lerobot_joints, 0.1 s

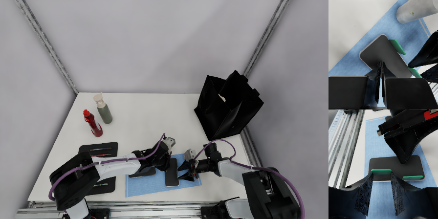R joints 11 83 23 -6 -74 -57, 171 -113 56, -8 96 -26, 99 4 -15, 37. L joints -56 105 56 0 3 -27, 224 -63 27, 33 -57 -75, -56 -76 33, 0. Camera -49 -19 842, 62 -3 -79, -2 -100 2
{"right_j1.pos": 11.4, "right_j2.pos": 83.2, "right_j3.pos": 23.1, "right_j4.pos": -6.3, "right_j5.pos": -73.5, "right_j6.pos": -56.5, "right_grip.pos": 42, "left_j1.pos": -55.5, "left_j2.pos": 105.3, "left_j3.pos": 56.1, "left_j4.pos": -0.3, "left_j5.pos": 2.8, "left_j6.pos": -26.6, "left_grip.pos": 0}

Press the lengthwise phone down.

{"right_j1.pos": 11.3, "right_j2.pos": 86.0, "right_j3.pos": 21.9, "right_j4.pos": -2.9, "right_j5.pos": -73.0, "right_j6.pos": -57.4, "right_grip.pos": 0, "left_j1.pos": -55.5, "left_j2.pos": 106.2, "left_j3.pos": 55.1, "left_j4.pos": -2.1, "left_j5.pos": 2.6, "left_j6.pos": -26.4, "left_grip.pos": 0}
